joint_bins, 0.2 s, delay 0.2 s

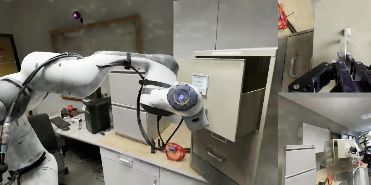R joints -29 -12 -22 -119 67 126 14, 492 -389 536, 90 13 -41, 43 -26 86, 12. Camera -168 -547 789, 80 54 -26, 54 -84 -5

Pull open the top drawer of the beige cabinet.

123 110 128 114 120 126 131 1
